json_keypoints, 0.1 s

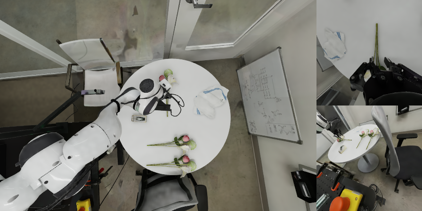R 678 403 88, 29 -6 -96, -95 14 -29, 45. Camera 622 292 961, 0 7 -100, 100 -8 0
{"arm": {"points": [643.2, 409.8, 202.8, 708.3, 398.5, 97.5, 646.9, 407.6, 78.6]}}

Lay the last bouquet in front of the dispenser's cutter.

{"arm": {"points": [645.6, 419.9, 198.5, 712.6, 415.0, 93.8, 650.6, 420.1, 74.2]}}
